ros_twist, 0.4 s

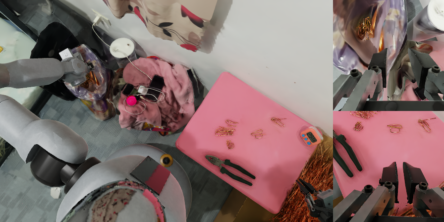R 344 -407 790, 36 61 -71, 86 -51 0, 11. L 271 557 477, 25 25 -94, 89 -45 12, 30. Camera 154 7 1669, 14 10 -98, 58 -81 0

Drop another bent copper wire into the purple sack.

right_twist: {linear: {x: 0.000, y: 0.000, z: 0.000}, angular: {x: 0.00, y: 0.00, z: 0.00}}
right_gripper: {position: 0.012}
left_twist: {linear: {x: 0.074, y: -0.249, z: 0.135}, angular: {x: -0.19, y: -0.21, z: -0.22}}
left_gripper: {position: 0.030}
